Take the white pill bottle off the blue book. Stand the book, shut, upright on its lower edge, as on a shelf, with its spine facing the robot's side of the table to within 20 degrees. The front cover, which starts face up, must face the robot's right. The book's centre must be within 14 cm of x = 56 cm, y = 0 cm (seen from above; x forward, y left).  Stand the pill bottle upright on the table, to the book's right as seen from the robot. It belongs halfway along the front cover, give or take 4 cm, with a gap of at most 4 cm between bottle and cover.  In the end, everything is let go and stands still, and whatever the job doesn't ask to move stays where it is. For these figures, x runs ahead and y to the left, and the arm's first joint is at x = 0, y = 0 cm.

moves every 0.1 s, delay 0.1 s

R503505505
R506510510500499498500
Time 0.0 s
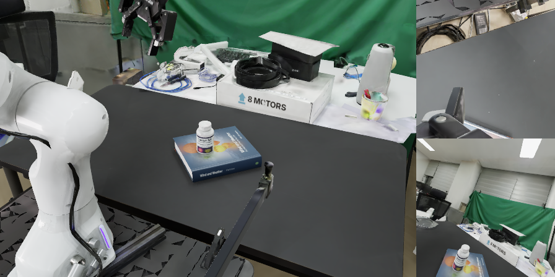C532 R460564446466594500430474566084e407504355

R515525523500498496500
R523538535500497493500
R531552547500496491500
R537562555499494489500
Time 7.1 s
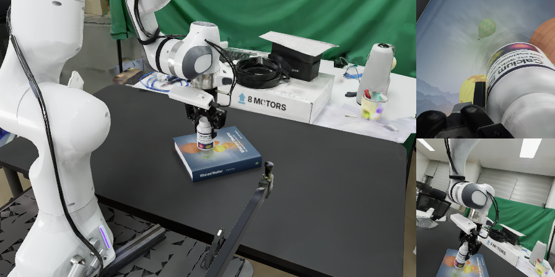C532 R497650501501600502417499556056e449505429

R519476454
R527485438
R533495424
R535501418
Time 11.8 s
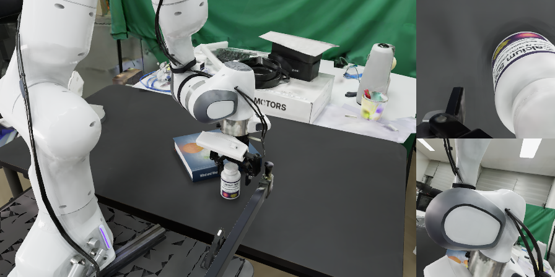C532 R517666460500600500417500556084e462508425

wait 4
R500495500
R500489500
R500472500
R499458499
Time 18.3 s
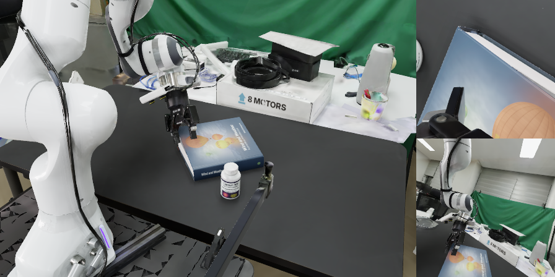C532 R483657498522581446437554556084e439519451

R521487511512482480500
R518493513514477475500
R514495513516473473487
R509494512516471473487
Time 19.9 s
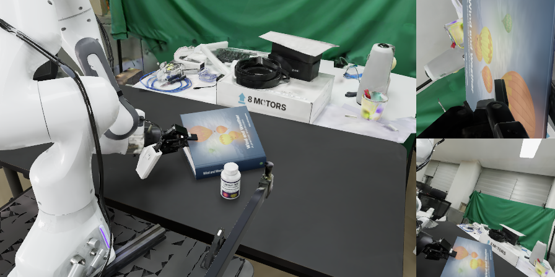C532 R488654497587527541458585532027e411520451

R504503502500500498473
R505503501500500498482
R505503501500500498489
R505503501500500498489
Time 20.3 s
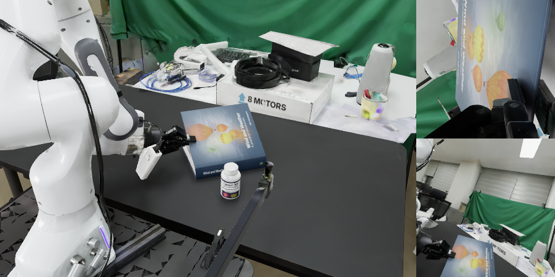C532 R488654497587527541458585533011e410520452

R505503501500500498489
R505503501
R505503501
R504502500
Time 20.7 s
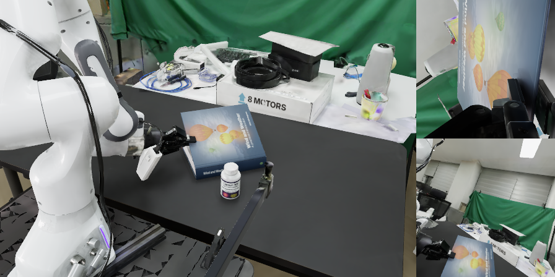C532 R488655497587526542459585532010e410521452

R504501500
R503500500
R501501500
hold
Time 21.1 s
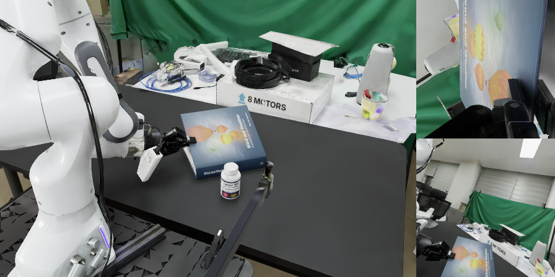C532 R488655497587526542460586532010e409522453

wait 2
R502499499
R502499499
R502499499
R502499499
R502499499
R502494499501502502490
R503489499501502502490
R506482501501504503490
R510475502500505504490
R515465504498507505490
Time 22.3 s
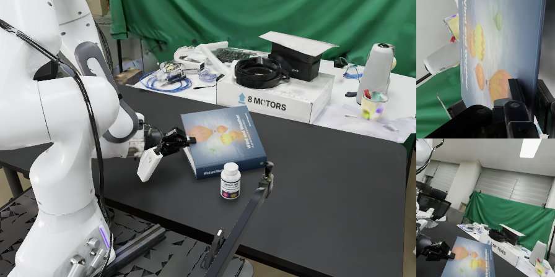C532 R488655498587526542459585533010e410521452

R520457506496509505490
R524452508492510505490
R526450511490509504491
R527452514487506509491
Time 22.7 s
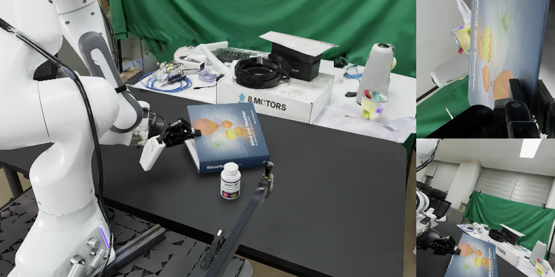C532 R494647499590530533459585533008e416514446

R528454517485503513492
R529456519485500518493
R531457519485498521494
R532460519485496522494
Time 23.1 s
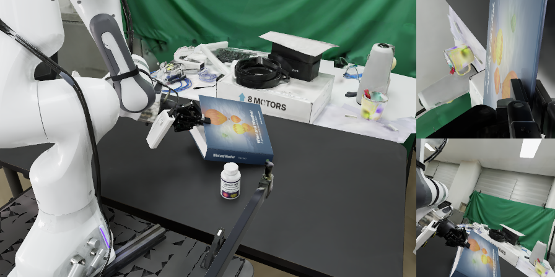C532 R502638503585546525449583523006e425506436

R533464520485495523494
R534469520486494523494
R534475521487493522494
R534480521488492522495
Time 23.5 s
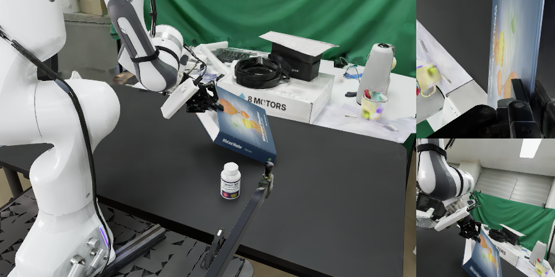C532 R512629507572567518431572511005e434501428

R530486519489492520495
R524491517492492516495
R522495516493491515495
R516499514494492512495
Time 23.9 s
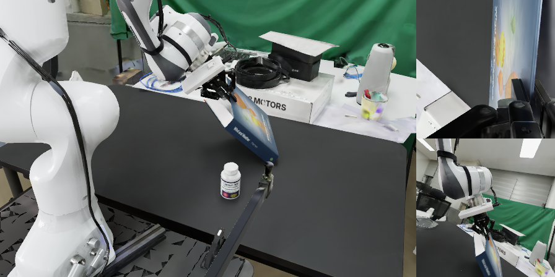C532 R521625510559580513419559503005e439501426

R520500515494492513495
R515502514496493511495
R523502516495493514495
R529503517493493516495
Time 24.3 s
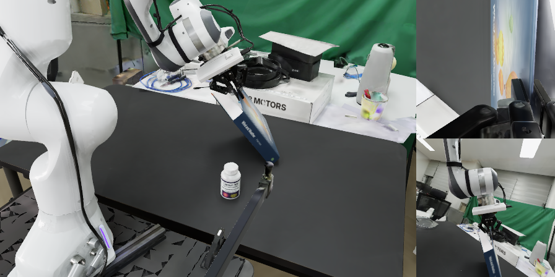C532 R526623512547587510412548497005e443502427

R534505519493494519495
R537507519493495520495
R538511519494496520495
R538513518494497520495
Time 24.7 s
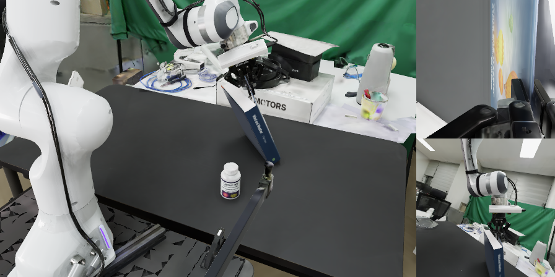C532 R536621515530595506405530493005e451506430

R537516517495497520495
R535519515495498519495
R529519513496498517496
R523519511497498516496
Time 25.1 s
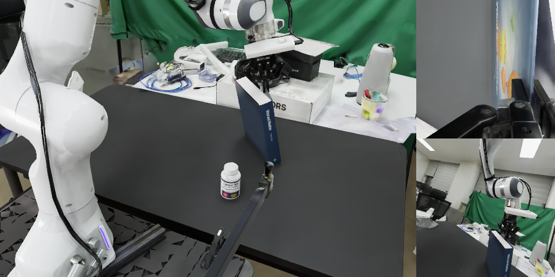C532 R547621519514599502401514492004e460514436

R516518508497498513496
R511516506498498511496
R506515504498498508496
R502514503499497507496
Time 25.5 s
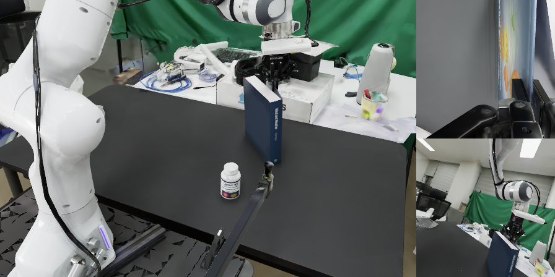C532 R553622520504600500400504492004e467521439

R499512501499497505496
R497509499500498504496
R497507498500498504514
R497506498500498504513
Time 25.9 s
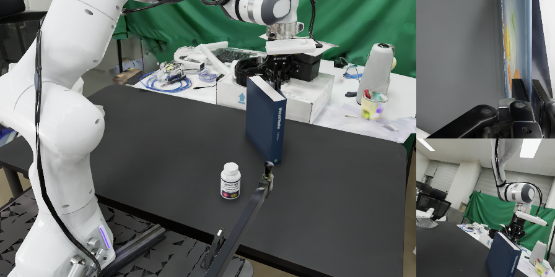C532 R554623521503600500400503492004e469524440

R497498498500498503512
R497486503502497502500
R496467508503497501500
R495452509503497501500
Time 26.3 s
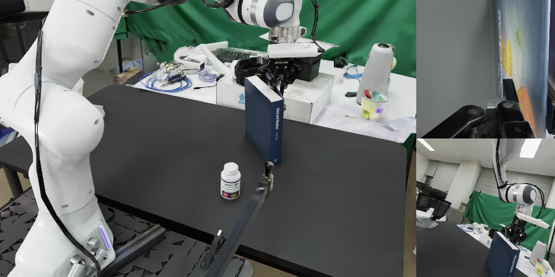C532 R555624518500600497400500493017e470524440

R493453502503496501500
R491459495503495501500
R488474485503491501540
R486486480502489501540
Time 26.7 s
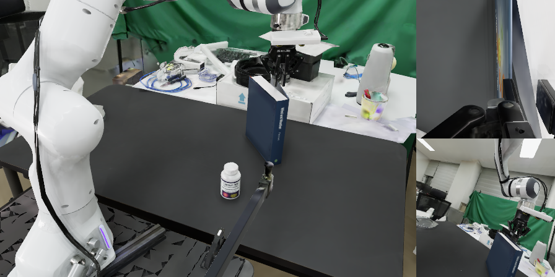C532 R555615517500600498400500491019e469521438

R485494479502488501540
R485495482503489500540
R487493488504490499540
R489492492504491498539
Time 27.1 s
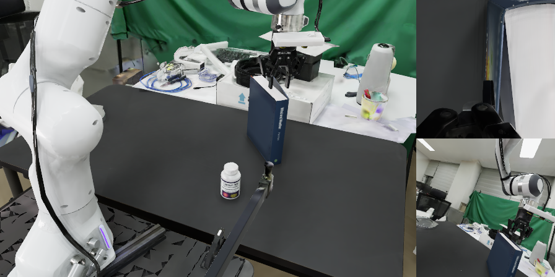C532 R553616509497600496401497484053e468518435

R490491494504492498531
R491491495504492497523
R492491496505492497514
R492491495505492497506
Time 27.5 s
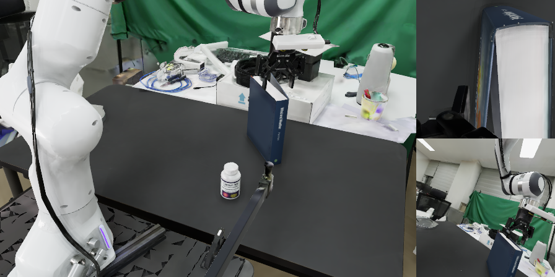C532 R551616506497600496402497479085e467515433

R493491497504493497500
R494490500504494498500
R495490503504495497500
R495490505504495497500
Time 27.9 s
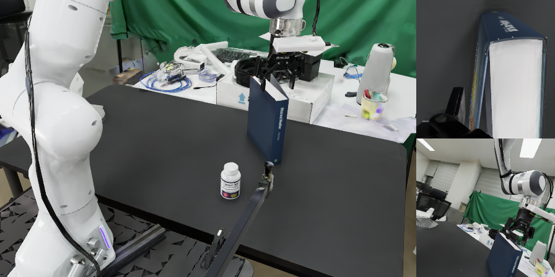C532 R551617504497600497403496477084e466514431

R496490506504496497500
R496489506504496497500
R496490504503497498500
R497493501502498498500
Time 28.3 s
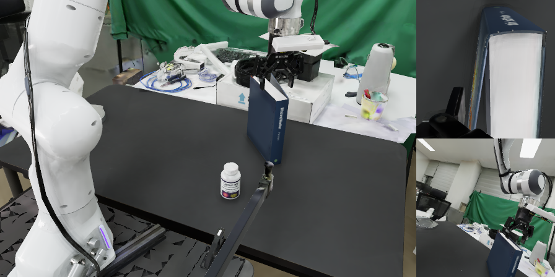C532 R550615506499600499403499474084e465513430

R499496499
hold
R501502499
R502503500
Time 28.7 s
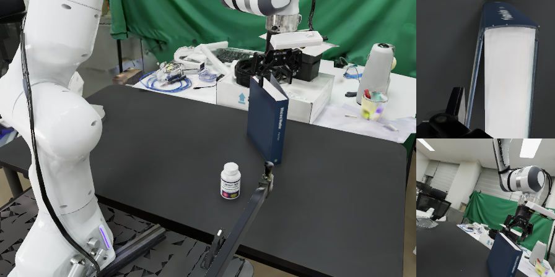C532 R549614505500600500404500473084e463511429

R502502501
R502501502
R502501502
R502501502
R502501502
R502501502
R502501502
R502501502
R502501502
R502501502
R502500502
R502500502
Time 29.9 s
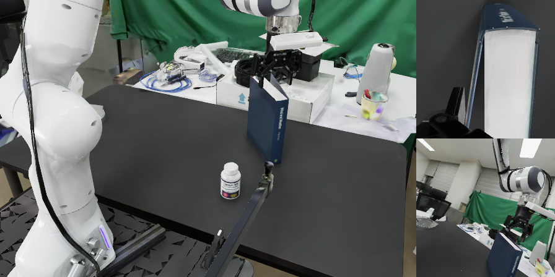C532 R549614505500600500404500473084e464511429

hold
hold
hold
hold
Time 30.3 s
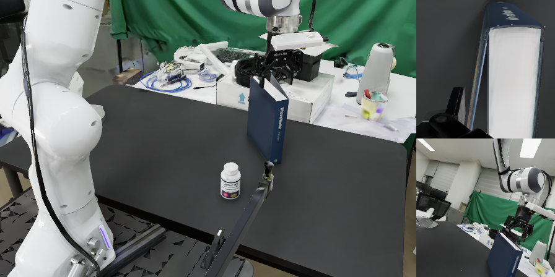C532 R550614506500600500404500473084e464512430

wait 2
R500501504
R501503510500502501500
R503506520500503501500
R504509529499504501500
R503514527499504501500
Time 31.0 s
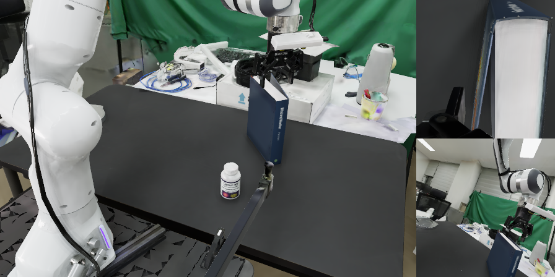C532 R551615509501600501403501475084e465514432

R503518522499503501500
R501521513
R501522507
R496523509500499501500
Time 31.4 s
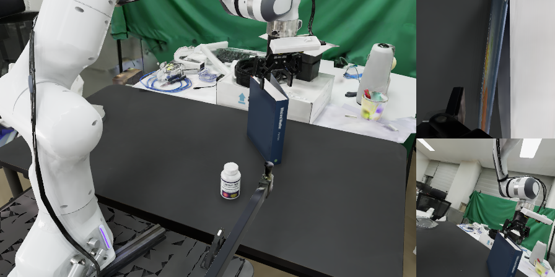C532 R552621514500600500403500477084e468518436

R493524513500497500500
R490522517501496500500
R489519518501495499500
R493512513501496499500
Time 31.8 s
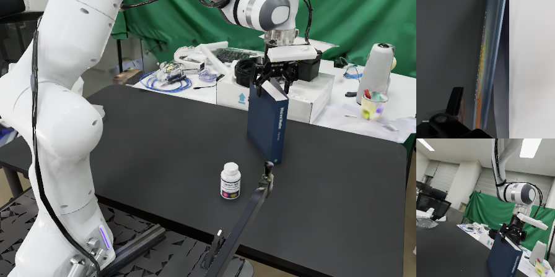C532 R549628517499600499403499475084e469521438

R497506508501497499500
R500501504501498499460
R502499502501498499460
R502493502501498499460
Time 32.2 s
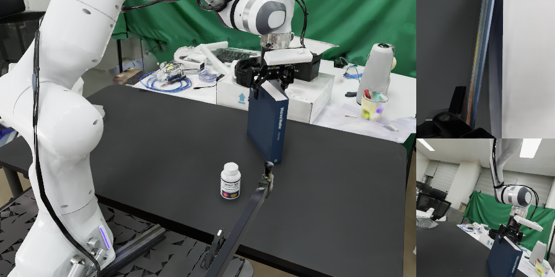C532 R548629519499600500403499474072e469522439

R501488501500498499460
R500482501500498499460
R499476500500498500460
R498477499500498500460
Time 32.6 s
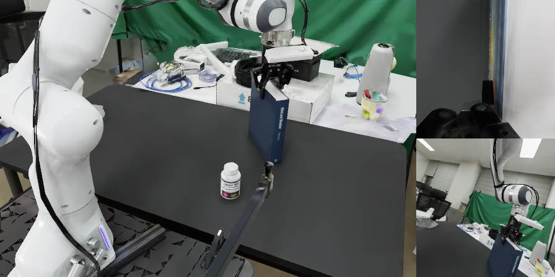C532 R549628519500600500403500474045e469522439

R498474499500498500460
R498474499500498500460
R498474499
R498474499
R498474499
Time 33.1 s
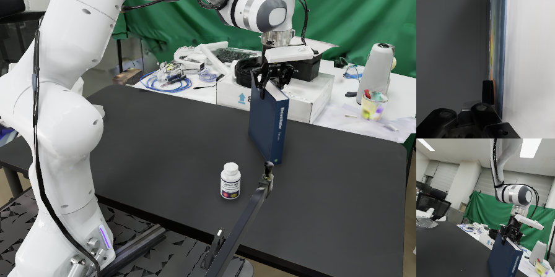C532 R549628519500600500404500474045e469522439

R498474499
R500475501
R501477502
R502483502
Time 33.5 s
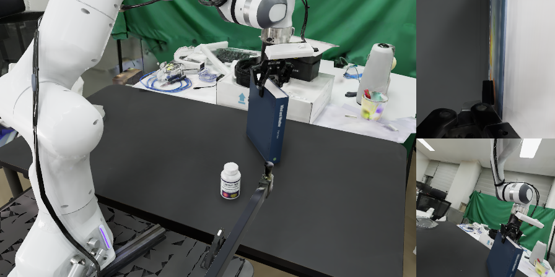C532 R548624519499600499404498472045e468521438

R502491501
hold
R500506499
R500508499
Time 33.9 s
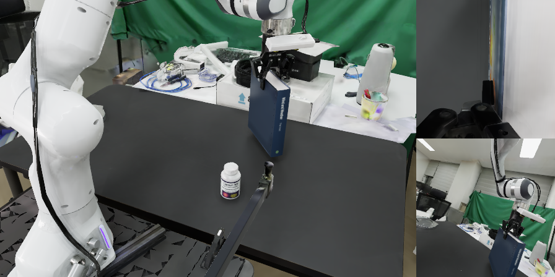C532 R548620519500600500404500472045e467519437

R500507500
R500505501
R501503503
R502502503
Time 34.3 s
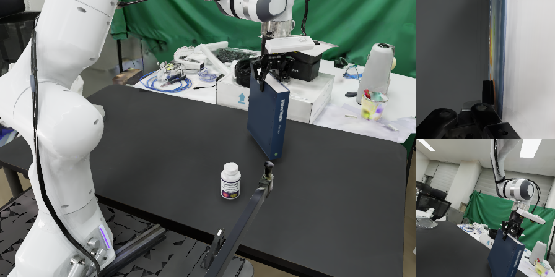C532 R548621518499600499404499472045e467519437

R502501503
R503500503
R499500503501503499490
R496500503501505499490
R486500503501510500490
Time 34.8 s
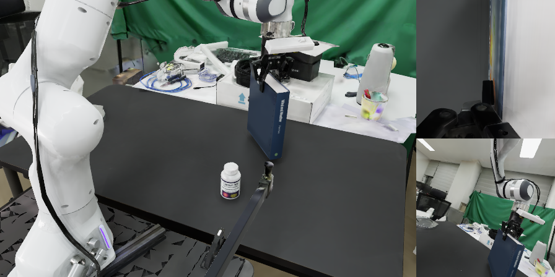C532 R548621519500600500404500472045e467519437

R476501502500516500490
R465500501500522501490
R456498499501526501490
R450496497501528501490
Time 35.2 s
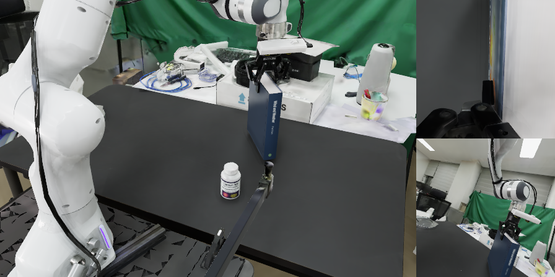C532 R543623521500600499401500488045e464518438

R448493494501529501490
R447492492501529501490
R447492490501529501490
R446493489501528500490
